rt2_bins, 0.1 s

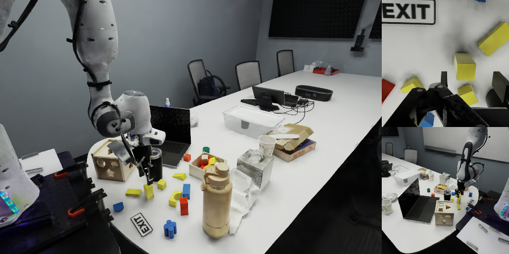R 386 -52 100, -1 -1 -100, 0 100 -1, 61. Camera 118 -656 629, 58 69 -44, 76 -64 -2

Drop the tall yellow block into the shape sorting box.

0 128 128 128 128 128 128 79
